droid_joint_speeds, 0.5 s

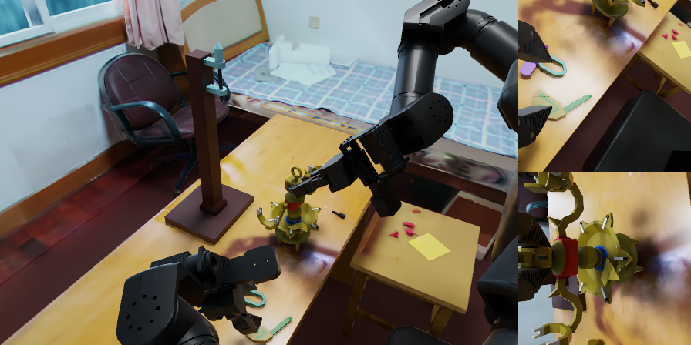R joints -113 -27 124 -134 39 36 82, 450 -30 186, 71 -8 -70, 11 99 0, 24. L joints -55 68 -60 -92 7 -32 -75, 396 242 105, -4 -50 -86, -65 67 -36, 54. Camera 149 592 760, 43 -66 -61, -84 -55 0

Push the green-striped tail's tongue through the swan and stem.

[0.00, 0.00, 0.00, 0.00, 0.00, 0.00, 0.00, 0.80, -0.10, -0.27, 0.01, 0.00, -0.41, -0.25, -0.34, 0.40]
